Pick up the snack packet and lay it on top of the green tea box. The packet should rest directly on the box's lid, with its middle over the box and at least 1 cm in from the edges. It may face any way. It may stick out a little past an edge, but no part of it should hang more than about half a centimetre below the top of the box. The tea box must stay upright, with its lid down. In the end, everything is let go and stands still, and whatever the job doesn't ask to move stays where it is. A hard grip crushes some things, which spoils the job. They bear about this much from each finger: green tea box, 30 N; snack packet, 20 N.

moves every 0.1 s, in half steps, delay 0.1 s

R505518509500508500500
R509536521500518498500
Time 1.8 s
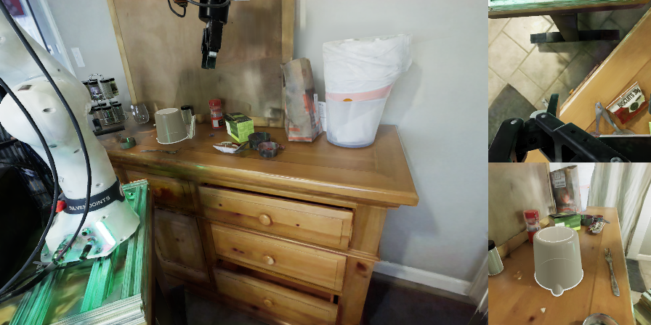C527 R476518423475595484470508595087e394439371

R516562534498528498500
R520580546498536496500
R517574542500534498500
R517578544500536498500
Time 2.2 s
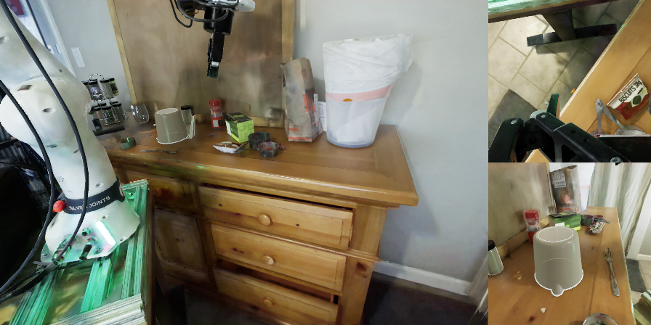C527 R478527427474596486483510598087e398439372

R519578542500540496500
R517568538500536496500
R517572538500538496500
R517578538500540496500
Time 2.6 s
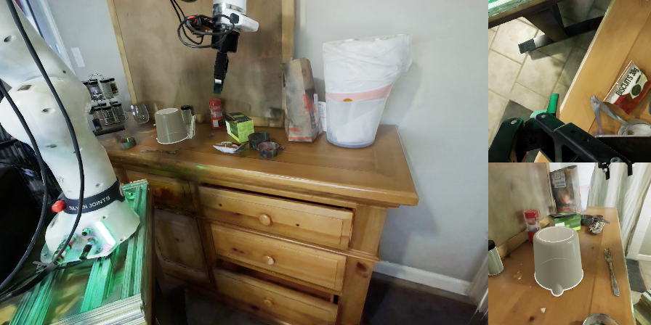C527 R480538433474596489499511599087e404439375

R516570534500536496500
R514576535500538498500
R514580537500540496500
R514572533500538498500
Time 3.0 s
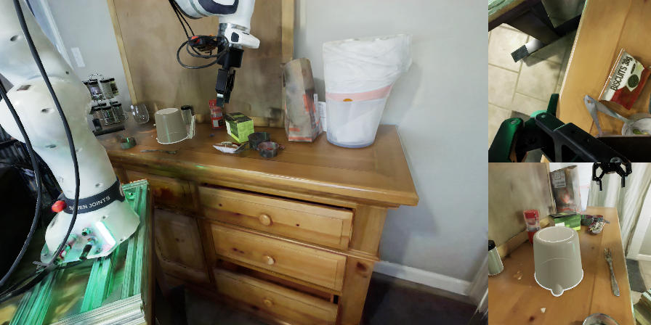C527 R482549438474596493517512598087e410439378

R512578531500538498500
R510578531500540498500
R509572527500536496500
R505568524500534498500
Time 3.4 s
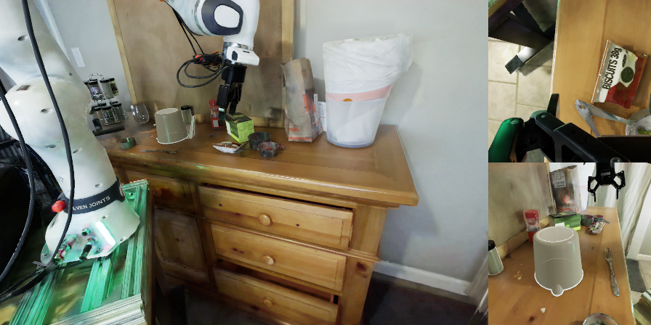C527 R484561442474597496533513593087e416440381

R502558520500530498500
R502550516502526498500
R502540514502522498500
R501532512502520498500
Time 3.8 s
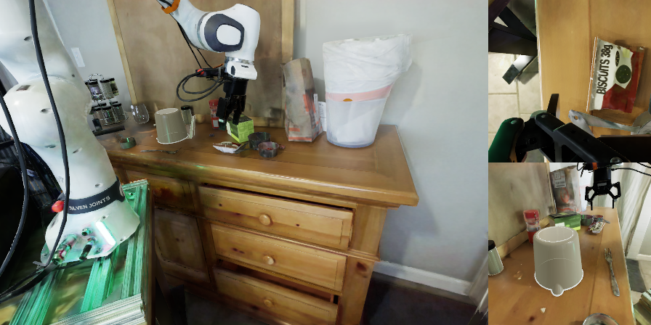C527 R484569444475597498544513589087e420441383

R499526510502516498500
R499522508502516498500
R497522506502514498500
R497520504502514498500
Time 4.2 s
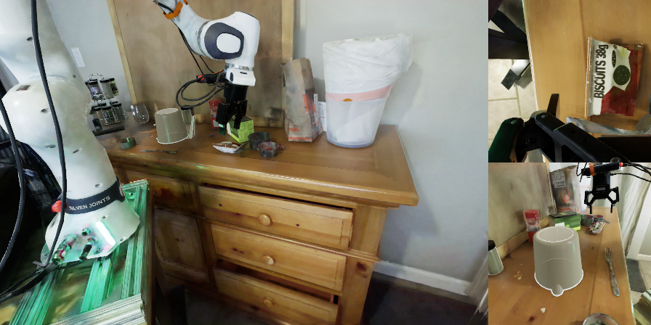C527 R484572445476597499549513586087e422441384

R497520504500514500500
R498516504500512500500
R499510506502508500500
R501506506502506500500
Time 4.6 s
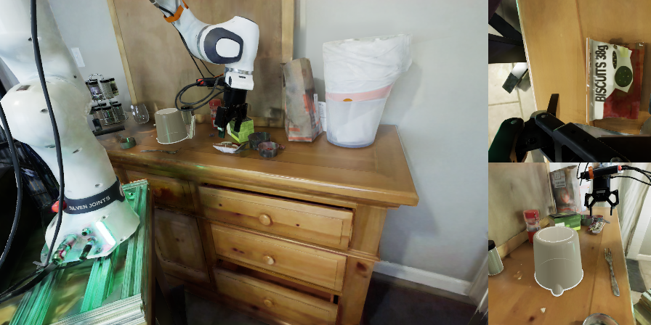C527 R483575445475597500552513584087e423441384

R501502506
R500502504
R501500506
hold
hold
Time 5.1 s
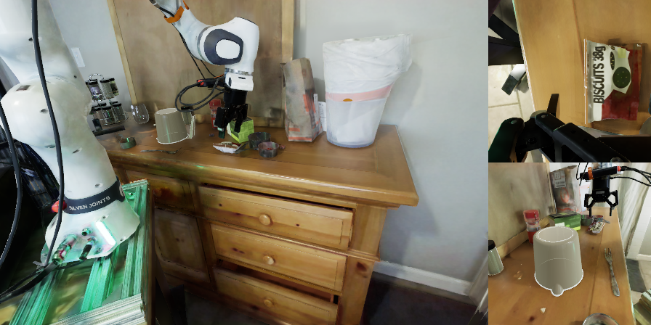C527 R483575445476597501553513584087e423442384

hold
hold
hold
hold
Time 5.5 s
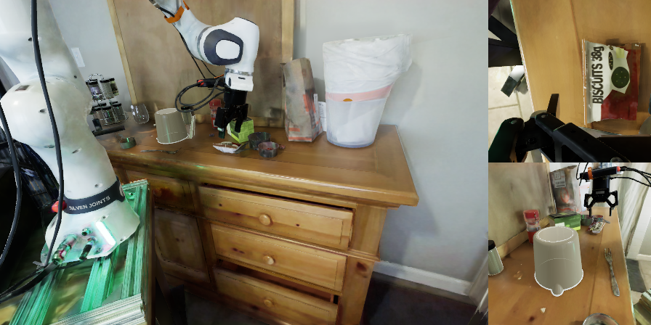C527 R484575445476597501554513583087e424442384

hold
R500506502
R502510504
R505516505
R505518507
R505520509
R507520509
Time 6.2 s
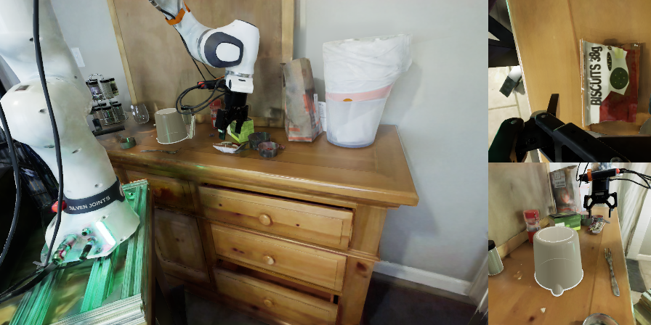C527 R484577446476597502554512583087e425442385

R507518509
R507518509
R507518507
R507518507
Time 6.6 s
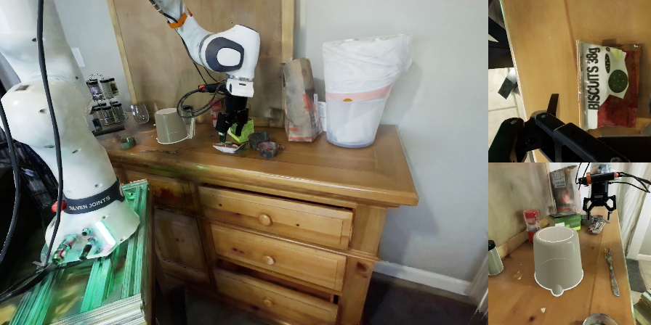C527 R484580447475597502555512583087e427443386

R507520507
R507520507
R505522507
R505520505
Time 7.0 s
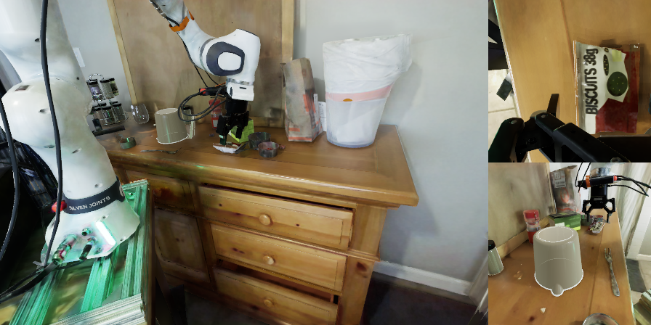C527 R484583447475597503555512583087e429444387

R504520503
R504520503
R502520502
R502522502
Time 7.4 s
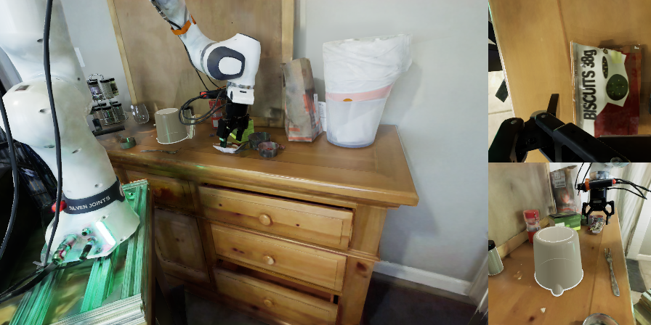C527 R483585448475597503555512583087e431444387

R500522500
R500524500
R498522498
R500516498
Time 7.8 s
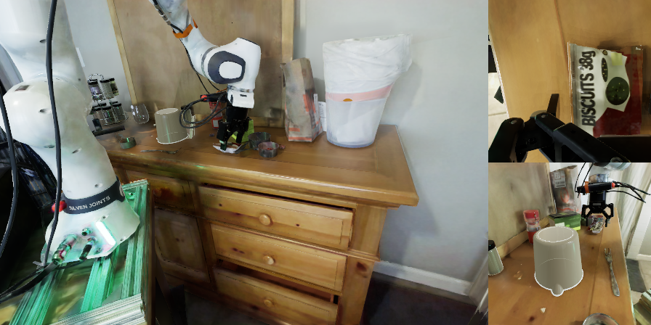C527 R483588448475597503555512583087e433445388

R500510498496498497500
R502506498496498497500
R502504498496496497500
R502502498496496497500
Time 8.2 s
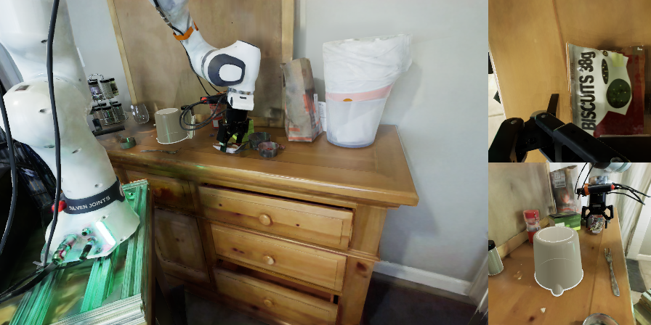C527 R483589449475597504556512582087e434445388

R502502496496496497500
hold
hold
R502502496
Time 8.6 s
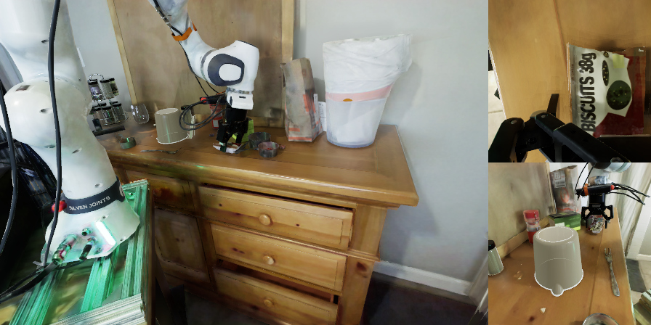C527 R483589449476597501555512583087e434445389

R503502496
R502502498
R502500498
hold
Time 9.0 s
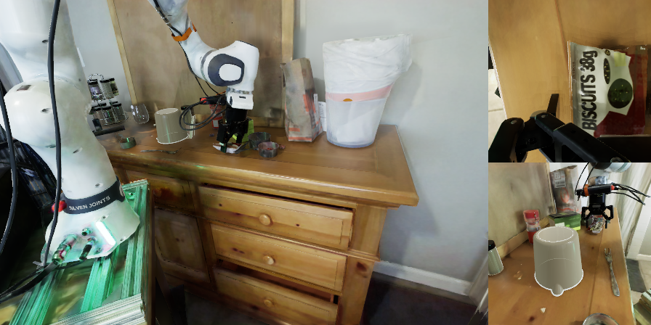C527 R483589448476597501555512583087e434445389

hold
hold
R500500502500500500480
R500500500500500500480
R500500500500500500482
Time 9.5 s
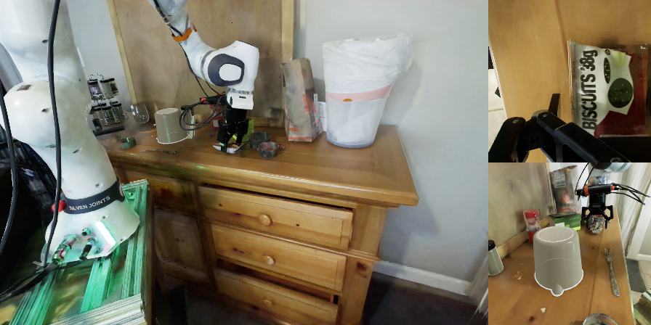C527 R483589448476597501555512583076e434445389

R500500500500500500491
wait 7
R500490500
R500480500
R500458500
R500436500
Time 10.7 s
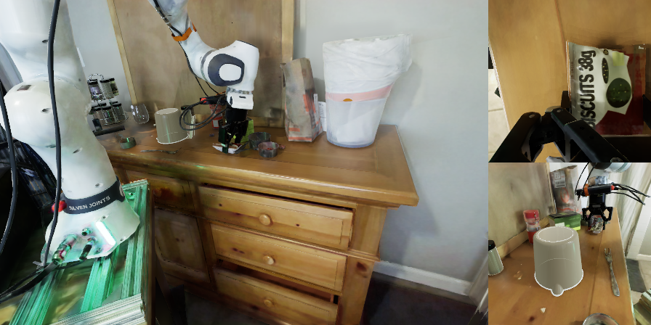C527 R483589448477597501555512583067e432445388

R498406500
R496382500
R494376501
R492380501
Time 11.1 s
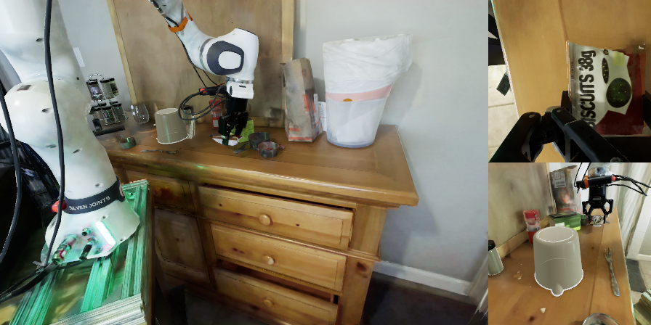C527 R485578448478597500554512583067e427443386

R488414499
R488446499
R488472499503502506500
R488484501503502508500
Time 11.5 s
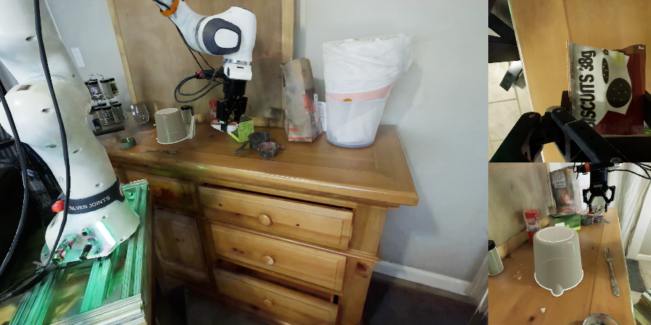C527 R485568448479598500554512583067e420441384

R488486501503502508500
R488486501503502508500
R492486503
R496488502
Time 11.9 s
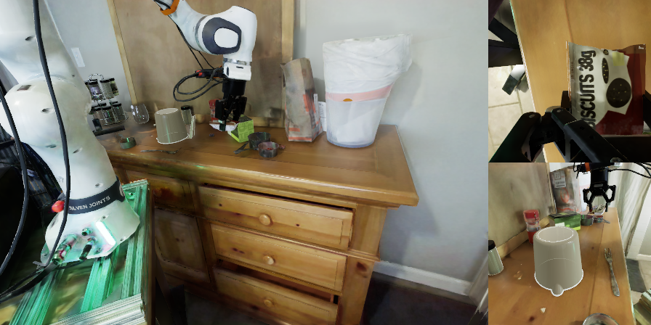C527 R483568448476597501555513582067e420441383

R500490500
R502494498
hold
hold
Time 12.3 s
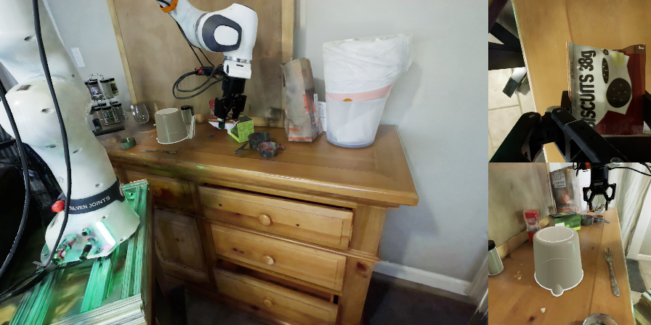C527 R483566448476597502555512583067e419441383

hold
hold
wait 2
R497480506500508500500
R495458513500518500500
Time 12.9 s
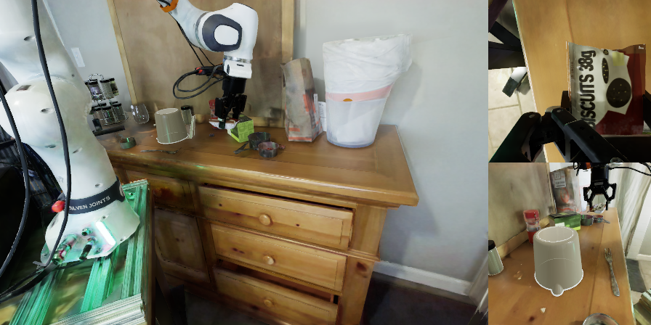C527 R483566448475597502555512583067e419440383

R505450538498528498500
R513448561498536498500
R515458571498536498500
R518476584498536500500
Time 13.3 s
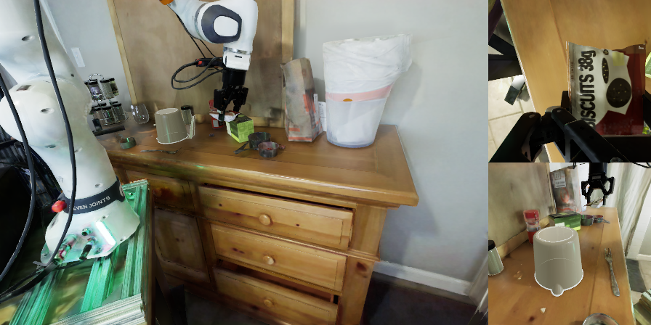C527 R485559454477597506565511575067e418440383

R521492594498538500500
R524504596498538502500
R529520603498538502500
R533530603498538502500
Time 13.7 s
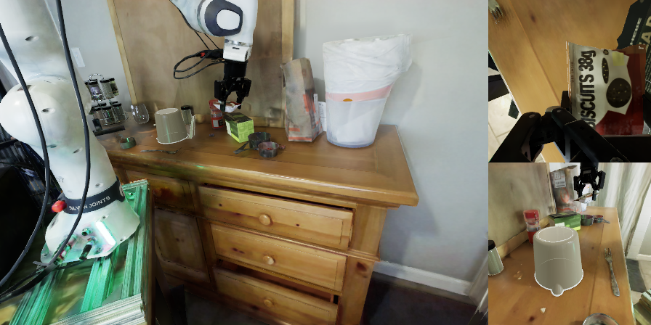C527 R487556465478597509577512563067e422441385

R534538599500536500500
R529536577498528500500
R526542561498522498500
R524542547498518498500
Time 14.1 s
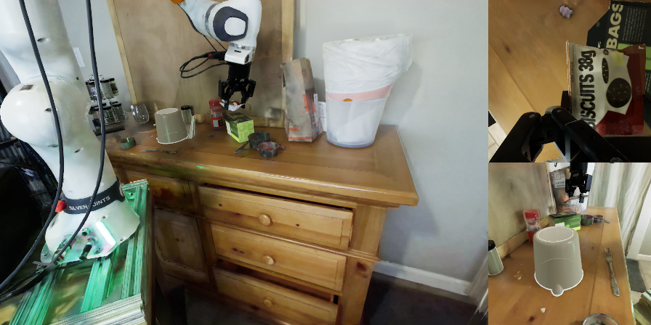C527 R489559475477597512585513552067e429444389

R521544540498514496500
R518542534498512496500
R516538530497510494500
R515530526497508494500
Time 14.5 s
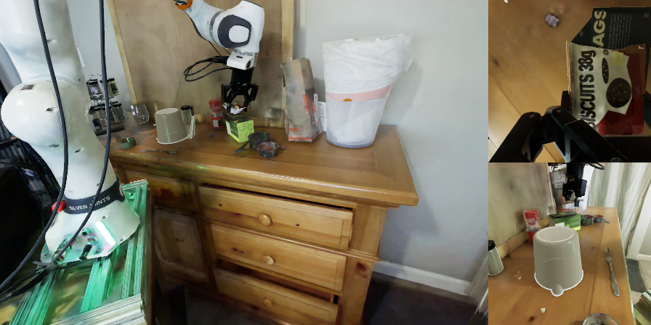C527 R491563478477596514587514547067e433446391

R513528521497506494500
R512528519497506494500
R512532517497504494500
R510532515497504494500
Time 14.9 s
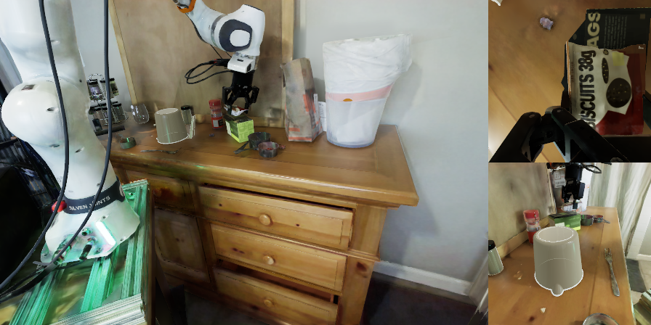C527 R491565480477596514588514546067e434447392

R510528515497504494500
R510524513497504494500
R510518513497504494500
R509516511497504494500
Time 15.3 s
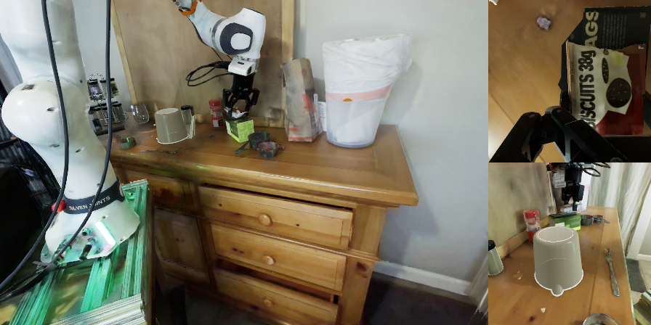C527 R491567480477596514588514546067e435447393

R509514511497504494500
R509514511497504494500
R505514511497502494500
R505510507
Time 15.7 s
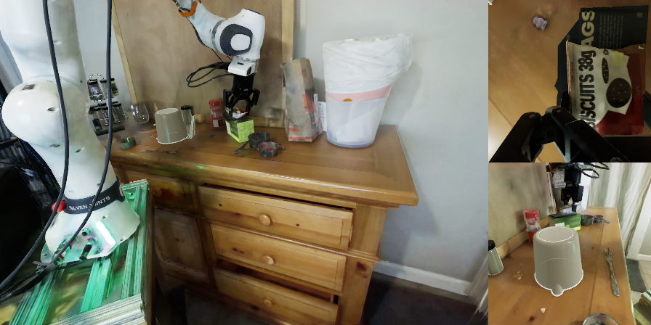C527 R492568481479597514588513545067e436448393

R504506503
R504502500
R504498498
hold
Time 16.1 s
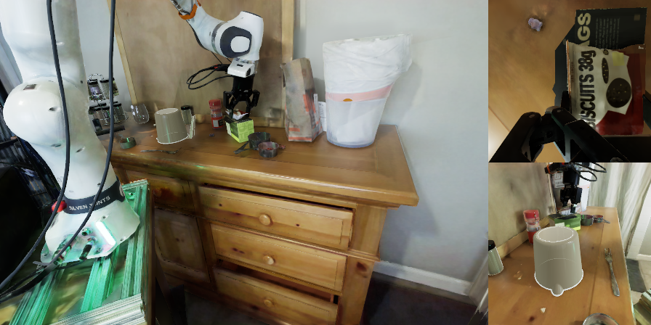C527 R493569481480597513589512544067e436448394

hold
hold
hold
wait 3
R500498498498500500520
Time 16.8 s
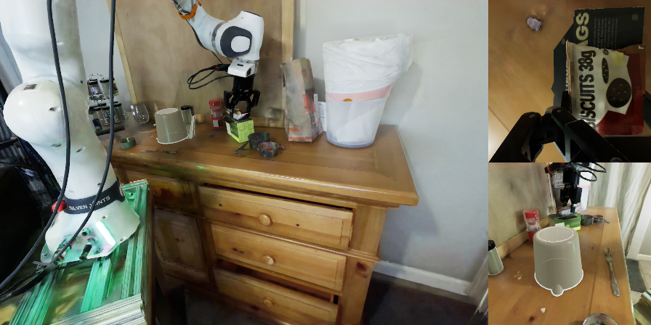C527 R493569482480597513589512544067e436448394

R500498496498500500520
R500496498500500500518
R500494498500500502510
R503474496
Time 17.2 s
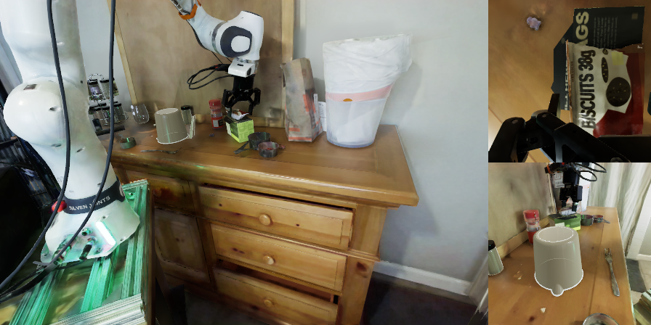C527 R493569482481597513589512545087e436448394

R505456491
R508432487
R510412485
R512406482
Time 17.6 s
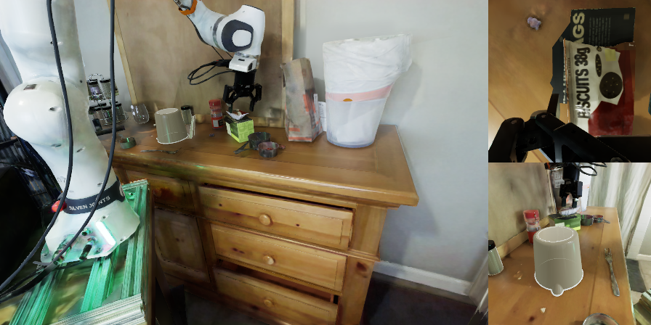C527 R495562481481597513589512545087e434447393

R510408483
R505436487
R499466492
R495488495
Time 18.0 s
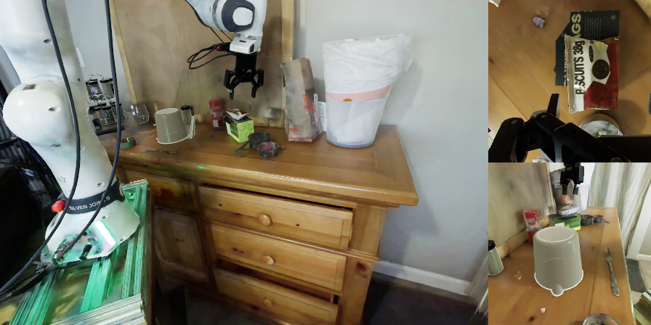C527 R497551479482598513589511545087e431445390

R494500497
R494500497
R494500497
R494500499
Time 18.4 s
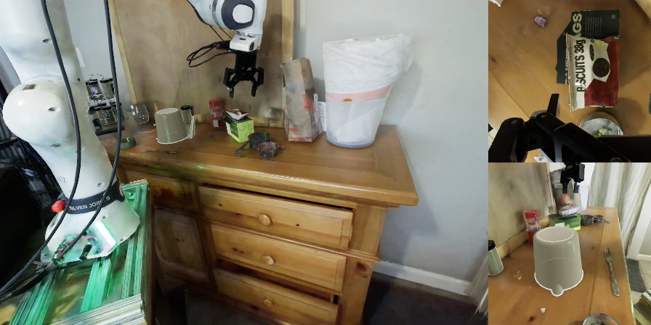C527 R497551479481597512589512544087e430445390

R496500500
R496500502
R496500502
R496500502
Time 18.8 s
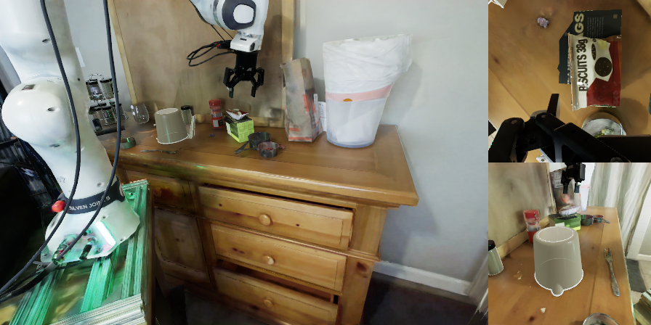C527 R497551479480597513589513544087e431445390

hold
hold
hold
hold
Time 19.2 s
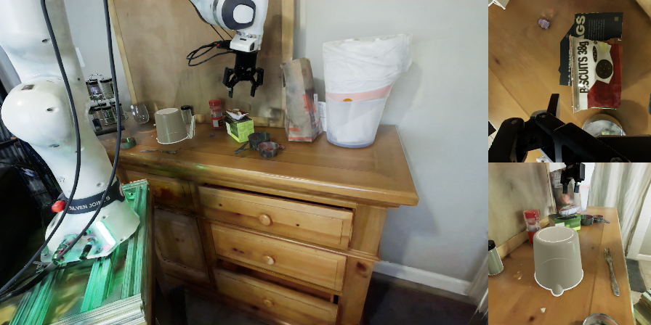C527 R496551479480597513589513545087e431445390

hold
hold
hold
hold
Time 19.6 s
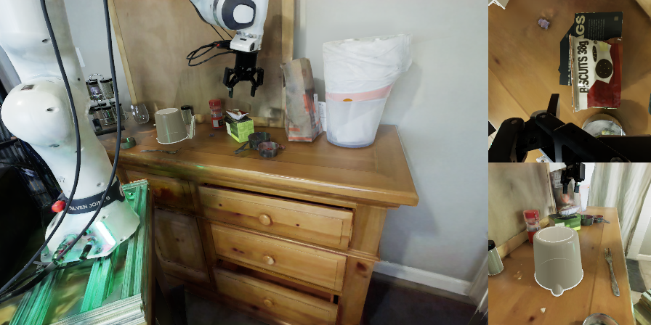C527 R496551479480597513589512545087e431445390

hold
hold
hold
hold
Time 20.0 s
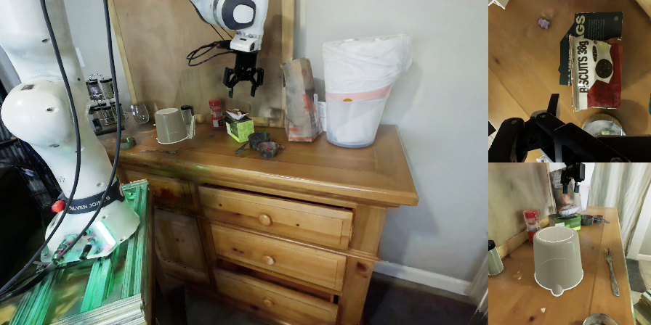C527 R496551479480597513589513545087e431445390

hold
hold
hold
hold
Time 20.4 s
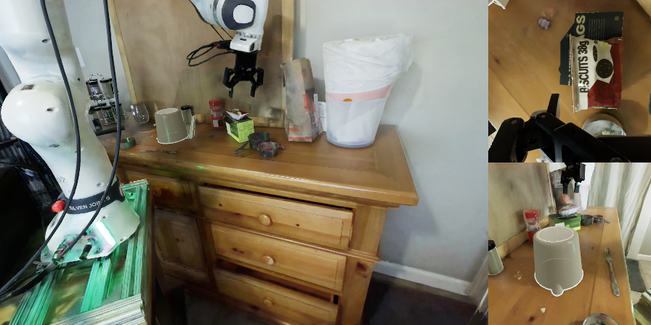C527 R496551479479597513589513545087e431445390

done
